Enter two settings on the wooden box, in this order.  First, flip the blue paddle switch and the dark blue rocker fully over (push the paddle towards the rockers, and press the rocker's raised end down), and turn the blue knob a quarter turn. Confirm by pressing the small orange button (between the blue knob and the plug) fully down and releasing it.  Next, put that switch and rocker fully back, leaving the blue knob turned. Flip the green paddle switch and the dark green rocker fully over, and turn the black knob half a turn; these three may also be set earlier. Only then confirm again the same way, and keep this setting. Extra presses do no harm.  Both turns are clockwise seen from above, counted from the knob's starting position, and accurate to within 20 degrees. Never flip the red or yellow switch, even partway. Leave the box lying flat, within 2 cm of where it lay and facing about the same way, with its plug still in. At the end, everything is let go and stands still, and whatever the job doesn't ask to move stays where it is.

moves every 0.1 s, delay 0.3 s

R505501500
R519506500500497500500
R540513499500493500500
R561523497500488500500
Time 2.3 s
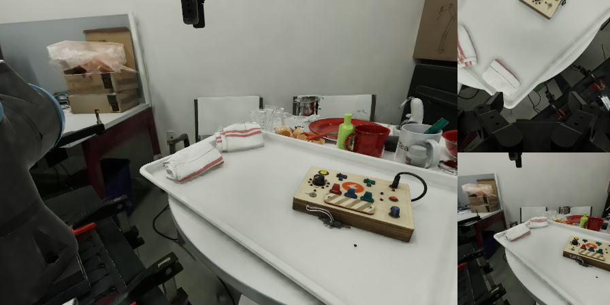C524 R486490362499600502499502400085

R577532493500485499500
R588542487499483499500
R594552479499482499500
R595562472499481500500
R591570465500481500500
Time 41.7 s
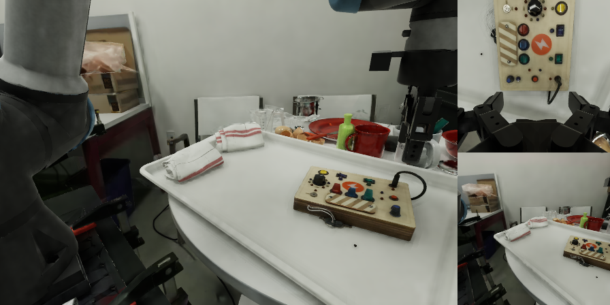C524 R573544344500600500550500587085

hold
hold
hold
hold
hold
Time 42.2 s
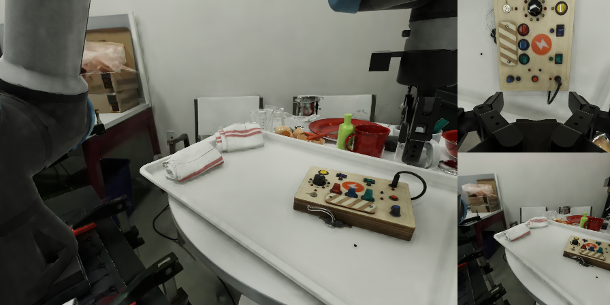C524 R573544344500600500550500587085

hold
hold
hold
hold
hold
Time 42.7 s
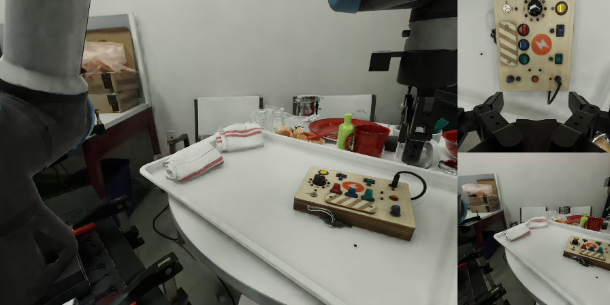C524 R573544344500600500550500587085

done
